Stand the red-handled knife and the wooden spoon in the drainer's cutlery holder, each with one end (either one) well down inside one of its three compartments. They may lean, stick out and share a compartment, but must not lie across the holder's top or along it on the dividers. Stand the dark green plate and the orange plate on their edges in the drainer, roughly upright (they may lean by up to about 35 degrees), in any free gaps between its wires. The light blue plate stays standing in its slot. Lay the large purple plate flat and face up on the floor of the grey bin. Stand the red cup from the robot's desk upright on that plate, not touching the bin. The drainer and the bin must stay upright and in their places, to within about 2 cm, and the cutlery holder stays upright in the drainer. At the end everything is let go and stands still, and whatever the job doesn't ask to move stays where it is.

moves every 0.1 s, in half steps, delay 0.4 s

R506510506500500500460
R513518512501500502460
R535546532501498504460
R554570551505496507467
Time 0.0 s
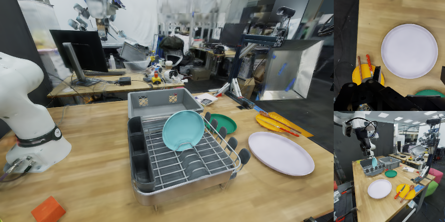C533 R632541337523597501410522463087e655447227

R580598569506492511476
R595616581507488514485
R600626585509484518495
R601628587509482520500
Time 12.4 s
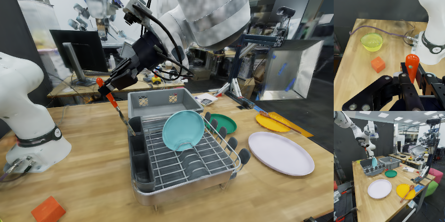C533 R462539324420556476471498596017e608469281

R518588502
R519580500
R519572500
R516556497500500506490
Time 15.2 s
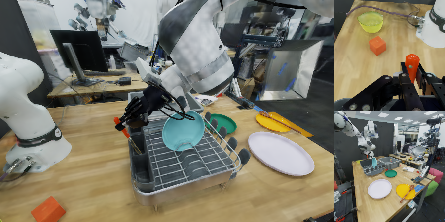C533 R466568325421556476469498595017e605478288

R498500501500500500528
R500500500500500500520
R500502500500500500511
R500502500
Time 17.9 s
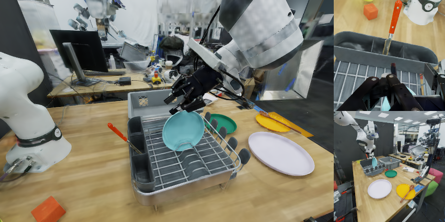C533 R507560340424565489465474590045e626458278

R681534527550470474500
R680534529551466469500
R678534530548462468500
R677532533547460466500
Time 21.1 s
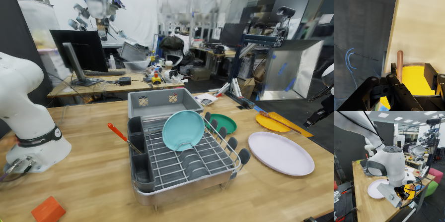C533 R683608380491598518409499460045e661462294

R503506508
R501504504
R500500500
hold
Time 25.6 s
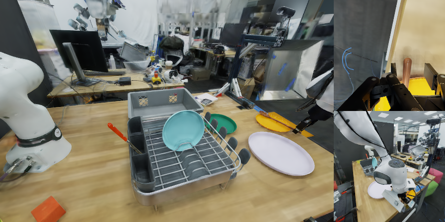C533 R681624385491598518410500457045e665473305

R499494498
R499494496
R501496496
R501496496
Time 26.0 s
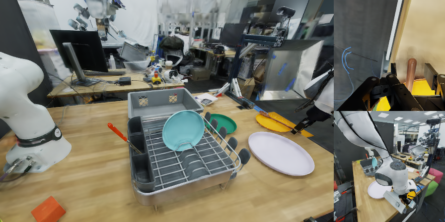C533 R682626387491598519410500457045e665475306

R501496496
R499496496
R499496496
R499496496
R499496496
R499496496
R499496496
R499496496
R498498494
R498498494
R499500496
R499500498
hold
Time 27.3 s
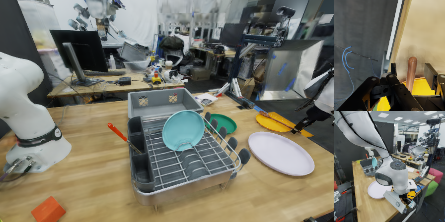C533 R682625387491598519410500457045e665475306

hold
R500500500500500500460
R500500500500500500460
R500500500500500500460
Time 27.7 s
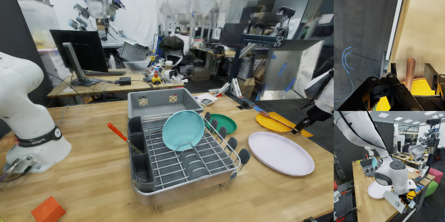C533 R682625386491598519410500457045e665475306

R500500500500500500467
R500500500500500500476
R500500500500500500485
R500500500500500500488
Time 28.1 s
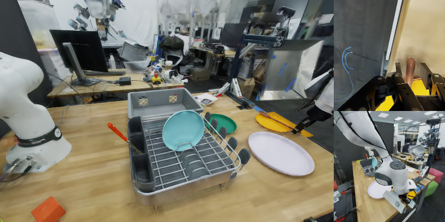C533 R682625386491598519410500457028e665475306

R500500500500500500488
R500500500500500500488
hold
hold
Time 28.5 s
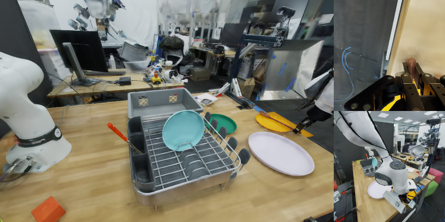C533 R682625386491598519410500457012e665474306

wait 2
R500490500
R500478500
R497452499
R497430497
R481386488497504503490
R467350478496510506490
R440328464495518510490
R419320450495524515490
R396336433492530520490
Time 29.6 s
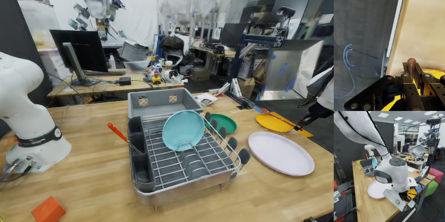C533 R682619387491597520410500457012e664471302

R381354421491534522490
R365382412489536523490
R355402407488538526490
R346420406486540526490
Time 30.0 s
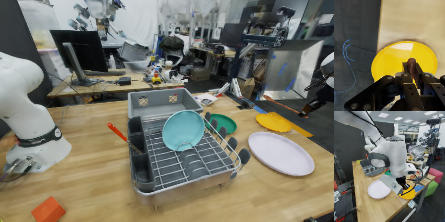C533 R673595386486597521407495464012e659458288

R339428406485542531490
R336430410482542534490
R337430411480542535490
R338428413477542536490
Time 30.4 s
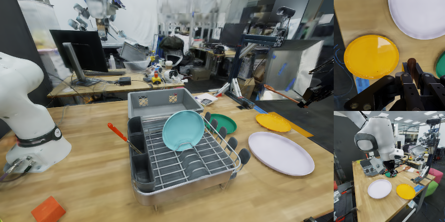C533 R652577376478595521404482480012e654449268

R338426415475542537490
R337426418471542538490
R337426418467542537490
R337426418462540537490
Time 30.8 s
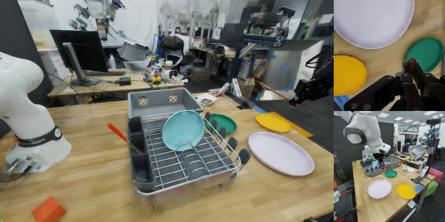C533 R627568363466592519406466500012e651445252

R336426420460538537490
R336428420456536537490
R334428421453532536490
R333428424450530533490
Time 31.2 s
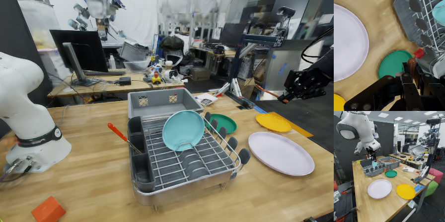C533 R602558351453587515416451523012e651445240

R330424427446528532490
R327420430443524531490
R325420431440522530490
R322422434439520526490
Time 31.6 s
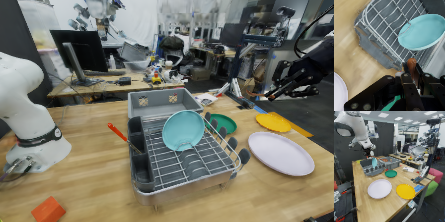C533 R578549338440580507431444547012e652446233

R318428437438516524490
R313436441435514521490
R309444445435510519490
R302458451435508515490
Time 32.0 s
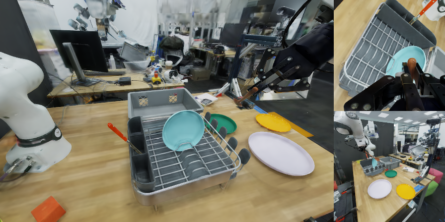C533 R554538325429570496446449567012e651446232

R295468456434506513490
R290484464436502510490
R284498473439502509490
R293510484445502507490
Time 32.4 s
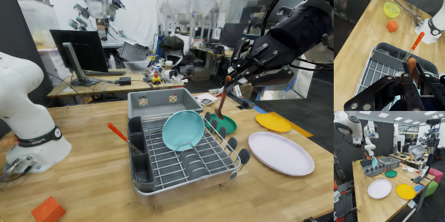C533 R530529313421560484456464582012e648445238

R300520493451502505490
R324522501461504503490
R346520508471504502490
R381514512479504501490
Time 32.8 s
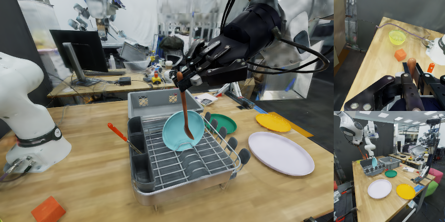C533 R504526303419550469457485589012e638447252

R409510513485504501490
R440506515489504500490
R459504515492504496490
R469502513492502496490
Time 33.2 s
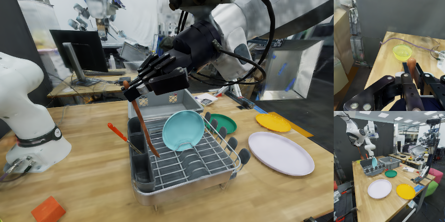C533 R482529300418543462457498590012e626453267

R474502511494502496490
R476504511494502496490
R478506510494502496490
R480506509495502498490
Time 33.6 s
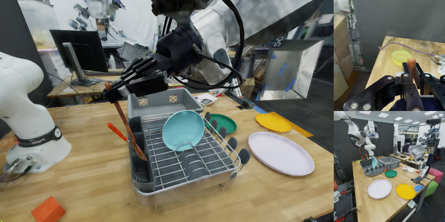C533 R476530301418541461457500590012e622456271

R486506507
R491504505
R497502503
hold
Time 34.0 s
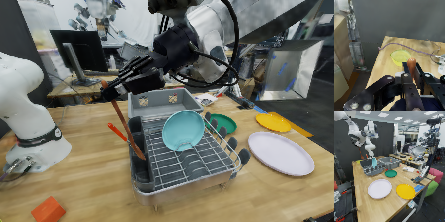C533 R474529301418541461458501591012e621457272

R504498501
R506498498
R506498498
R506498498
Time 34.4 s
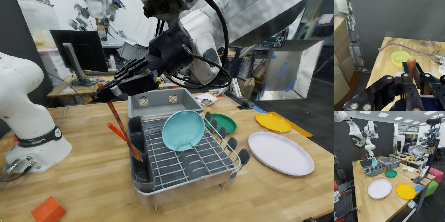C533 R472530302418541461458503591012e620458274

R506498498
R506498498
R506498498
R506498498
R506498498
R505498496
R505500496
R505502496
R505504496
R504502499
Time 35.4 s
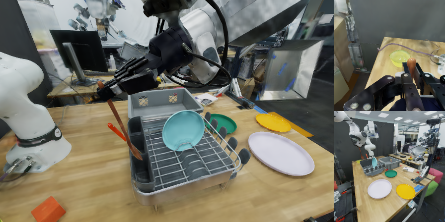C533 R472530302418541461458503591012e620458273

hold
hold
hold
hold
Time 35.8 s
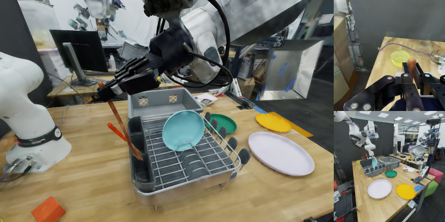C533 R473530302418541461458503591012e620458273

R500510500
R502522499
R503546501499500498490
R503566503
R498586505
R494602506
R490608508
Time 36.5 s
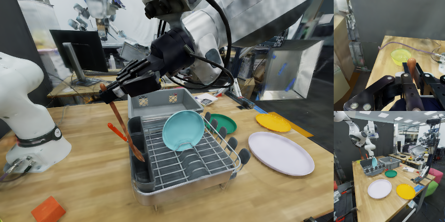C533 R474532302418542461458503591012e620458273

R486606509
R484590510
R484574510
R482552510
